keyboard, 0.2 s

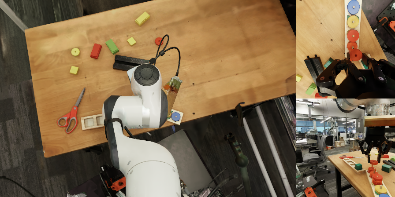R -10 1027 254, 0 100 2, -34 1 -94, 35. Camera 1118, 0 97 26, 100 0 0

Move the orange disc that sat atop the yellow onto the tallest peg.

> a14 f1 w3 i3 x35
